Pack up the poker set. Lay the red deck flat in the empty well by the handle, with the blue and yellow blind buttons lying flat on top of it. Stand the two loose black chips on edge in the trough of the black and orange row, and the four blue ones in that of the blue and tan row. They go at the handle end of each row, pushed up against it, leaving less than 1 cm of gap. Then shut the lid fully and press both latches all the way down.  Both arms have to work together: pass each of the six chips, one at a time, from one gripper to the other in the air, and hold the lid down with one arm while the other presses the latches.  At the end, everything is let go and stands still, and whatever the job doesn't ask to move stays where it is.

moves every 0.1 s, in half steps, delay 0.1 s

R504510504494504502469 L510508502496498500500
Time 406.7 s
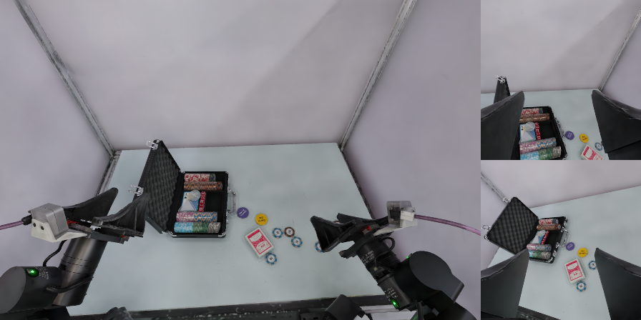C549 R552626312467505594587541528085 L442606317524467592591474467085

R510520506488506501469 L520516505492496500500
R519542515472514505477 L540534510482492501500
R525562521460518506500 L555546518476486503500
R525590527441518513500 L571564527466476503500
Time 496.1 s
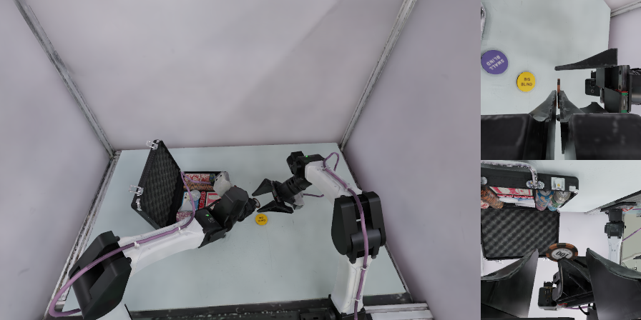C549 R517684354431571487520501402061 L512679355535549580570430513003

R530496507515488489500 L465492522497504516498
R532496511525480481500 L448494542497506524498
R529500513539468470500 L431498569494510538498
R527510515550458460500 L422512585494514550498
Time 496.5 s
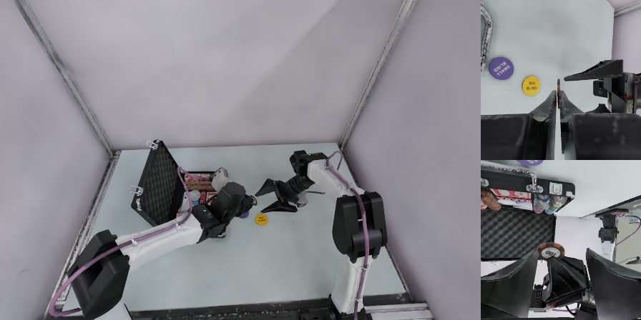C549 R520684354435575488525506403061 L509678359533550580573433512003

R524524511560448449500 L416542598489518568498
R518530509571438441500 L411568604485524579498
R510528510579432437500 L412582598480524581498
R511522519587428436500 L412584590481524577498
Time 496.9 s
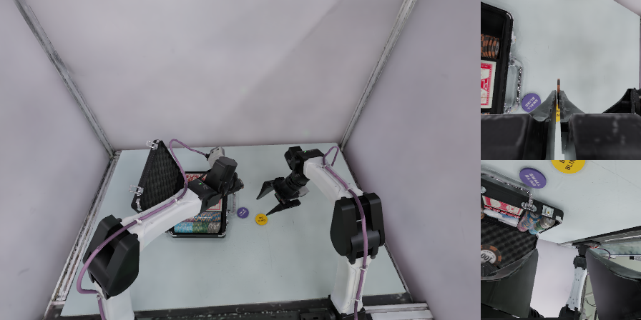C549 R523689353458591495555521419061 L497680381522559578590457507003

R517522525591430434500 L421580569481522567498
R519528533593430432500 L430570555483520557498
R518528541593432434500 L444558534486516541498
R514524551595432436500 L455548522489512530498
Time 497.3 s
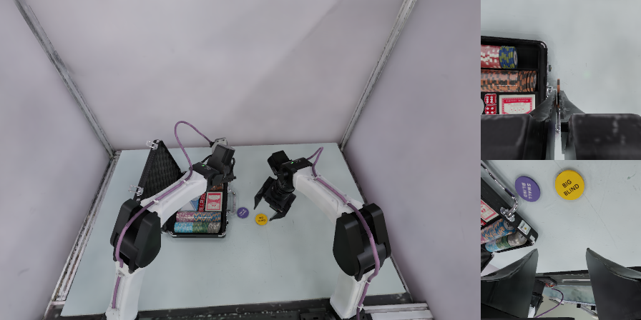C549 R523693350480597515583525450061 L490690392512567573598481501003

R511522561591440442500 L466534509491506520498
R505518568586446448500 L476524505493504512498
R499514574576458459500 L484514501496502508498
R493512576565466469500 L486508499496500506498
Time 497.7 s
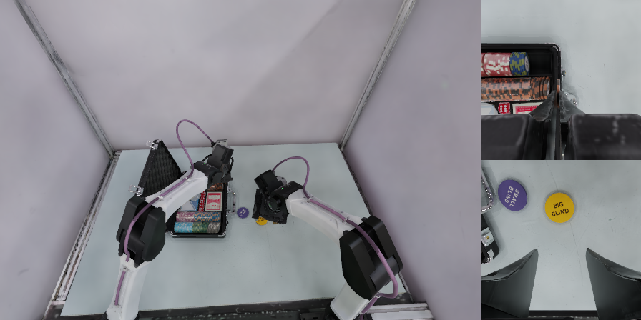C549 R525702349495591541599511488061 L486695395509570571599490497003

R489506574553478480500 L486506499
R485502569545486488500 L486506499
R483498561534494495500 L486506499
R484502549526498497500 L486506499
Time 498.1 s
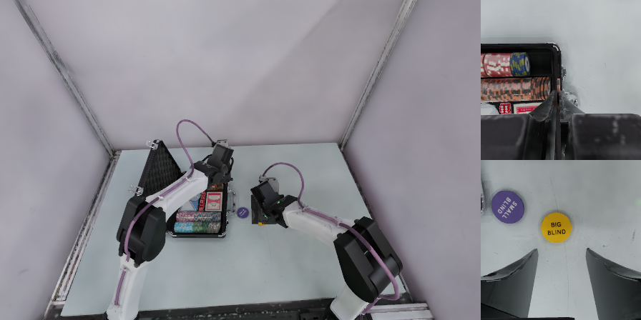C549 R525707355497582557600501503061 L486695395509570571599490497003

R486502539518500499500 L486506499
R489500532514502499500 L488506499
R489498526512502499500 L492504498
R491496524512502499500
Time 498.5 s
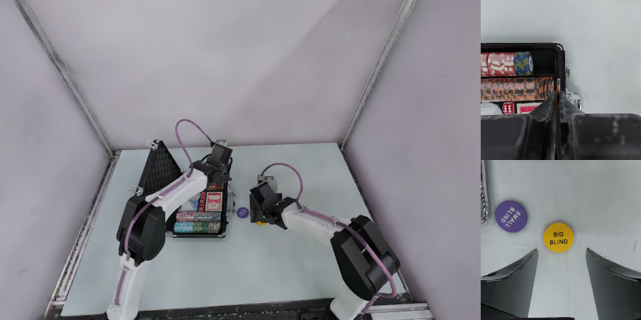C549 R525708356497580560600501504061 L485696395508571570600492498003

R491496524512502499500
R491496524512502499500
R491498520510502498500
R495496516508502500500
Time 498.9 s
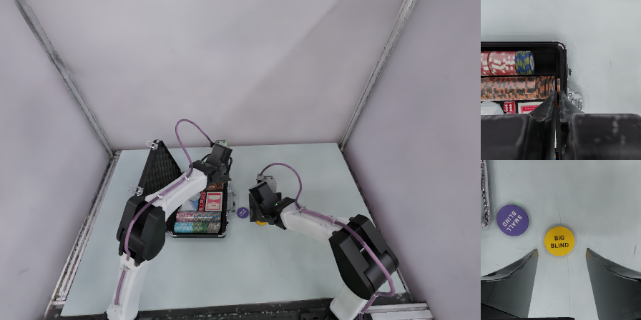C549 R524708358497579562600500504061 L484696395507571570600492498003

R498494510
R498494506
R500496502
hold
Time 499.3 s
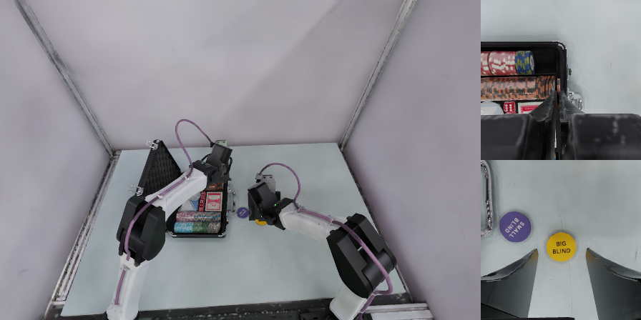C549 R523707360498577564600500503061 L484696395507571570600492498003

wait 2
R500518498 L502512500
R498538498 L500526500
R498552498 L500540500
R498562498 L498554500
R498550500 L494550500
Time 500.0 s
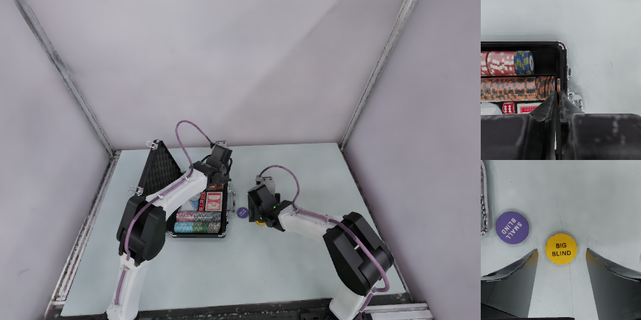C549 R524713359498577564600499503061 L484698394507571570600492498003

R496534504 L492542504
R494518504 L490530506
R496510502 L488522505
R498508500 L488518505
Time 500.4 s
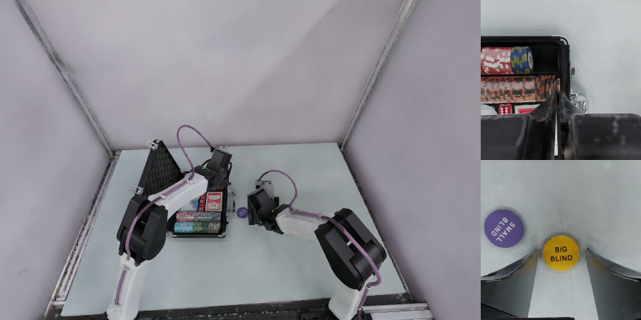C549 R523716360498577564600500503061 L484702394507571570600492498003

R498510498 L490516504
R500510496 L492514502
R500510496 L494514502
R500510494 L494512500
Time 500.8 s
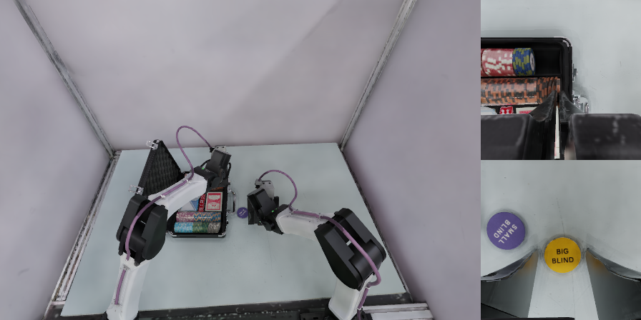C549 R523717360498576565600500503061 L483703394507571570600492498003

R500506496 L496506502
R498504498
hold
hold
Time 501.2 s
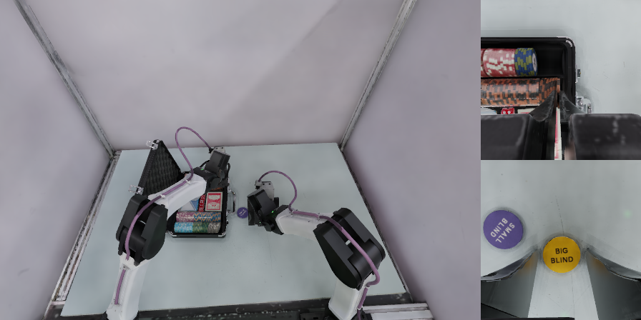C549 R523717360498577564600500503061 L482703395507571570600492498003

L500504498
L500504498
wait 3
R500500498498500500474 L500500498500498500514
R500500498498500500474 L500500498500500500508
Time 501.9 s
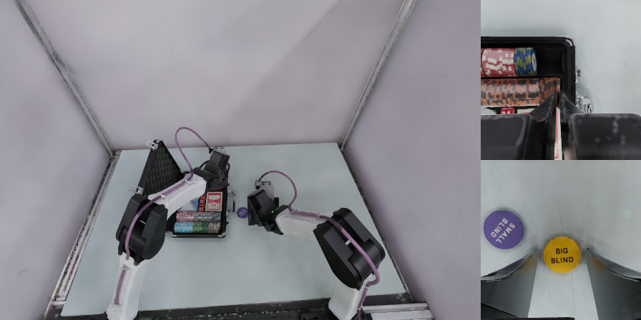C549 R523717360498576564600500503055 L482704395507571570600492498003

R498500498498500502481 L500500498500500500506
R500500498498500502490
R500500498498500502490 L502494500
R500502498498500500490 L502490502
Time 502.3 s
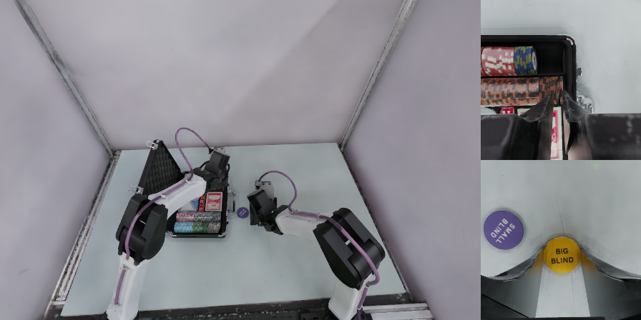C549 R523717360498576565600500503047 L482704394507571570600492498010

L500480500
L500472498
L499460482504498498500
L495446468
L489428437508498496540
L486408419512498495540
R500494498 L485394391518496493540
R500490498 L493384380525496489522
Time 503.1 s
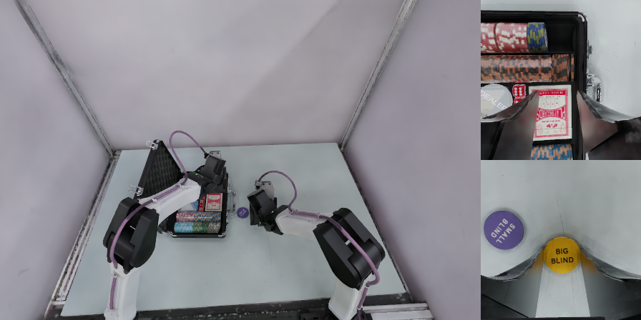C549 R523717360498576565600500503047 L477700382506573569600493498051

R500476500 L492390360526496489518
R498464500 L487396349526494489509
R490440504502498500490 L473404351526492489500
R480418509 L462408354526490489500
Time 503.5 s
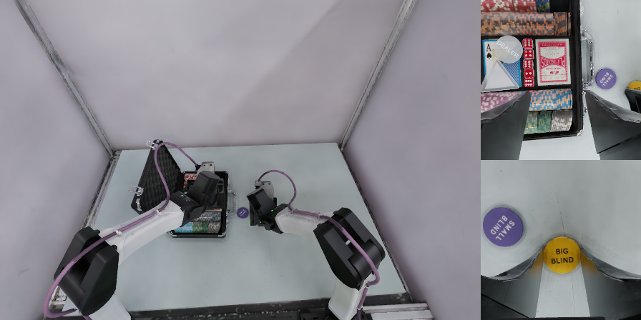C549 R523717359499579562600499503047 L475688361509566574599491496069

R457392518508494504490 L442416367525488489500
R441374527512492507490 L423422377520488493500
R419376532512490507490 L395434393516488495500
R407388530510488504490 L374442406514488499500
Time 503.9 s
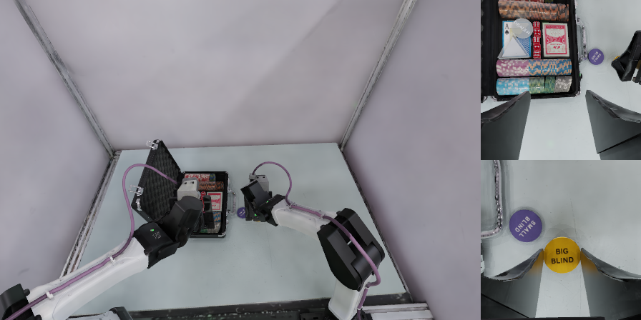C549 R517707360496579561600500507047 L468674340513555583599483495069

R391416531506486500490 L351454427512490501500
R381448529502486496490 L334462447510492504500
R383480529500486494490 L335476467506494508500
R387492527502488494490 L357488472502504508500
